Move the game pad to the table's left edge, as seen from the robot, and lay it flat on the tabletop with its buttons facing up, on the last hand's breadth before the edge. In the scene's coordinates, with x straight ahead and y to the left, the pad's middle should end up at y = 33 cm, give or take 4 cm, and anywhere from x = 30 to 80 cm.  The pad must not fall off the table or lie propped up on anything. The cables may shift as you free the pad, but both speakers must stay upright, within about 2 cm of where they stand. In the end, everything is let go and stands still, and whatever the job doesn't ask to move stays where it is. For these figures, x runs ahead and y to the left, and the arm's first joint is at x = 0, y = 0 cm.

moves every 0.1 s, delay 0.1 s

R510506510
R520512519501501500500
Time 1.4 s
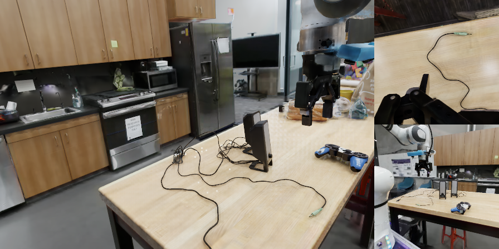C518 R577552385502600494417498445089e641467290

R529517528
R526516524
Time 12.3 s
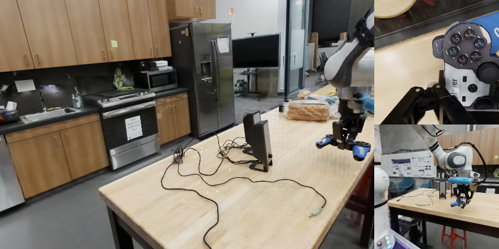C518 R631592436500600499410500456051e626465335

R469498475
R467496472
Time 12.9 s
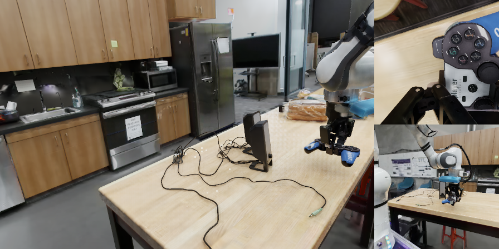C518 R614592426501600498410500455051e626463327

R469496471
R464496469
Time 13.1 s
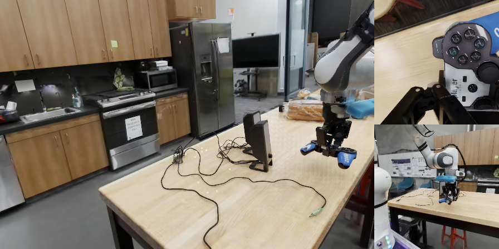C518 R611591423501600498410500456051e627463325

R471497474
R470497473
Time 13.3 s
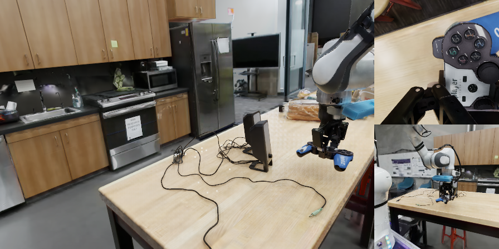C518 R606591420500600498410500456051e627463323

R469497472
R465496470
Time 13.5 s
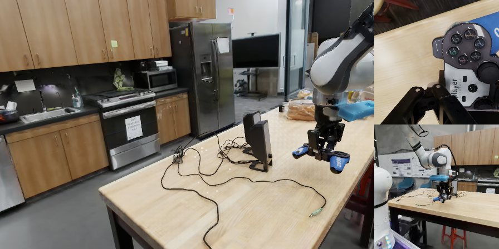C518 R601591416500600498410500456051e628462320

R472497475
R471496474
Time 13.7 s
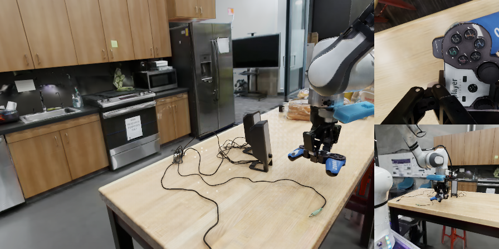C518 R596590413500600498410500455051e628462318

R470496473
R465496470
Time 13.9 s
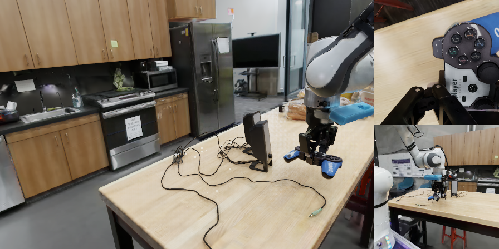C518 R592590410501600499411500455051e628462317

R471497475
R470498474
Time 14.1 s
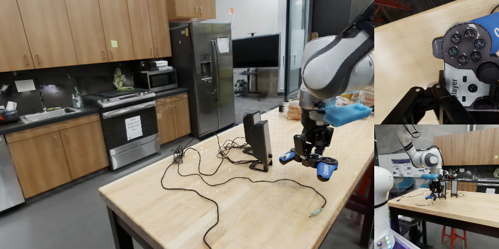C518 R587589406501600499411500455051e628462315

R467498474
R462498472
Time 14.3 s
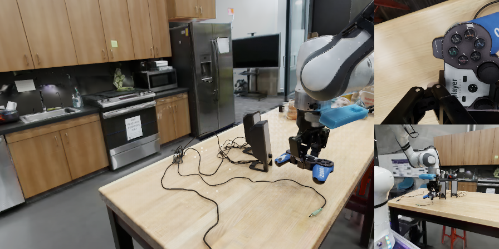C518 R582589403501600500411501455051e628462314

R469498476
R466499477
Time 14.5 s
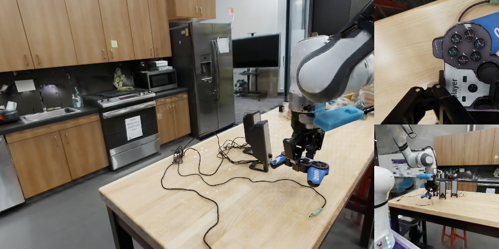C518 R577589400502600500411502455051e628462313

R464499477
R458499476
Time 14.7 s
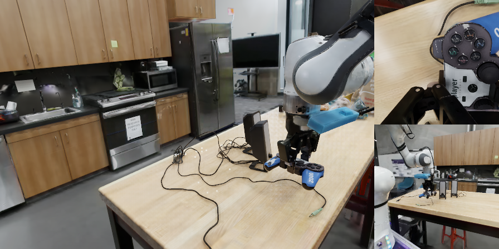C518 R572589398502600500411502455051e627462313

R465499481
R462500482
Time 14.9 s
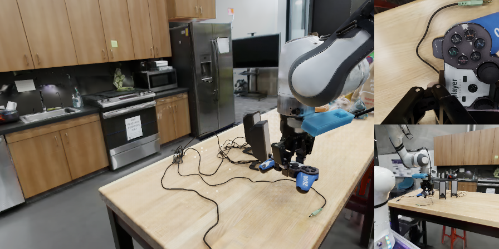C518 R566588393502600501411502454051e626462312

R459501483
R453502482
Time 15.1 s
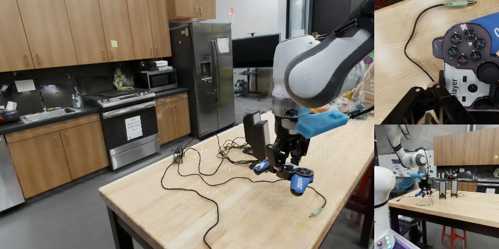C518 R563588392502600501411502455051e626462312

R460503486
R458505488
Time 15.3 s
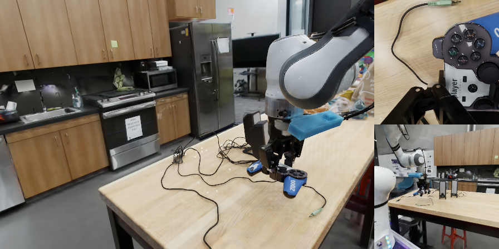C518 R557587389501600502411502455051e625462312

R456506490
R449507489498501502490
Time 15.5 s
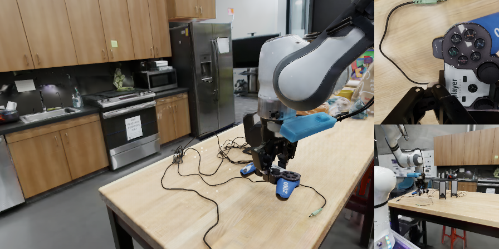C518 R551587387501600502411502455051e623462314

R457507491497501502490
R455508493497501502490
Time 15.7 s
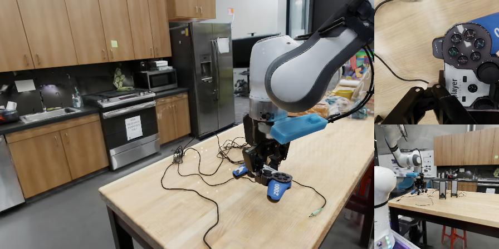C518 R546587386501600502411502455051e621462315

R453509495497501501490
R447509495497501501490
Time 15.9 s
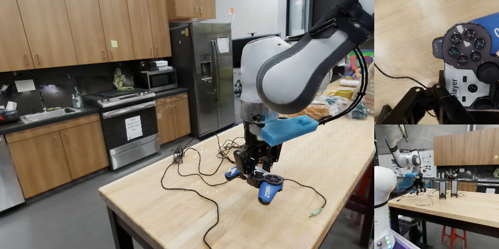C518 R539587385501600502411502455051e618463318

R456509496
R455510496
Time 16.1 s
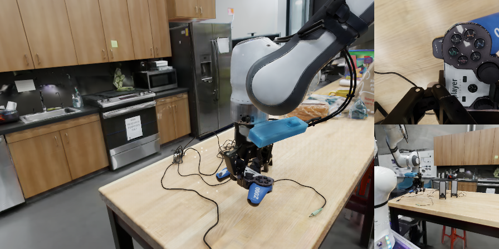C518 R532588384500600502411501455051e614463320

R455511497
R450510497
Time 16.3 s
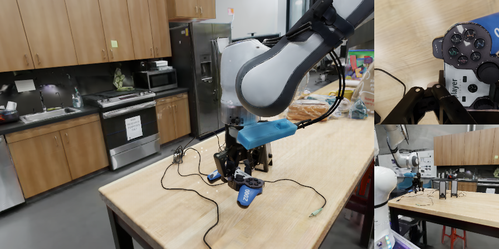C518 R528588384500600502411500455051e612464322

R459510497
R457511497
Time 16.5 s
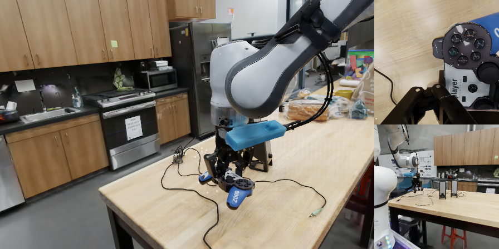C518 R522588383499600502411500455051e609465325

R455511497
R450511497
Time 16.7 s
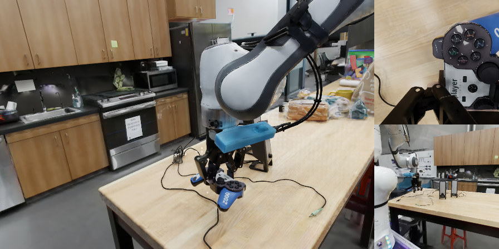C518 R517589383500600502411500455051e606466327

R458511497
R457513497
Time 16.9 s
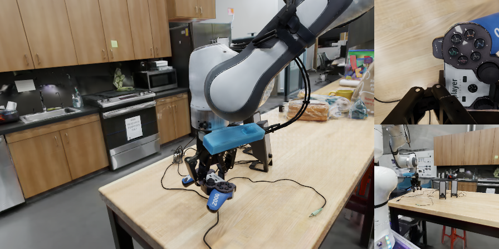C518 R510589383500600502411500455051e602468330

R455514497
R452514496
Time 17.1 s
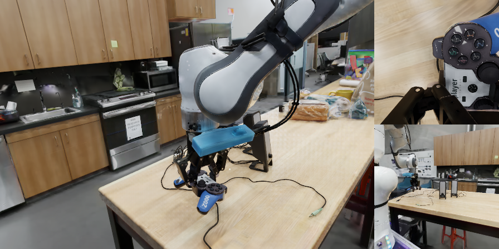C518 R504589383500600502411500455051e598470332

R458514496
R467521496
